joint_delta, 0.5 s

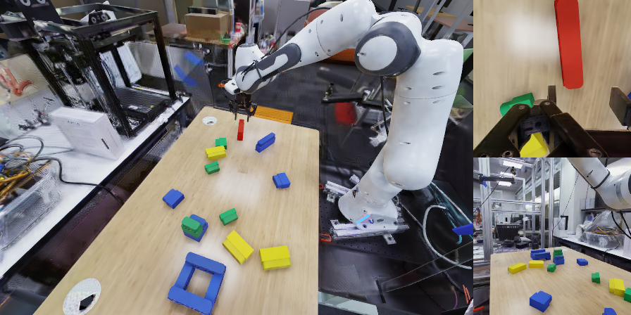R joints -25 22 -6 -106 2 130 -120, 549 -332 134, 0 -4 -100, -100 4 0, 59. Camera 452 489 696, 10 -69 -72, -98 -18 4

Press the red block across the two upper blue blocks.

R456567513570526487386499
